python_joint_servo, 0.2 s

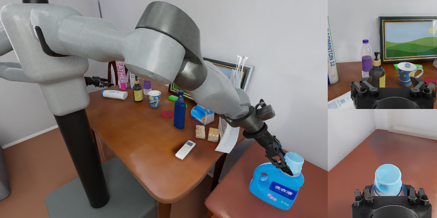R joints 28 10 -94 77 134 8 44, 476 -765 149, 36 -64 -68, -88 -47 -3, 65. L joints 125 -74 -36 -135 -10 -2 0, 297 209 211, 95 -15 -28, -15 -99 1, 89. Camera -108 -781 614, 56 65 -51, 76 -65 0
right.servo_j([0.493, 0.166, -1.640, 1.340, 2.346, 0.135, 0.770])
right.gripper.move(0.065)
left.servo_j([2.177, -1.292, -0.623, -2.362, -0.177, -0.032, 0.001])
left.gripper.move(0.089)

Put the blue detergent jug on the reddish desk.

right.servo_j([0.417, 0.262, -1.657, 1.232, 2.408, 0.182, 0.738])
right.gripper.move(0.025)
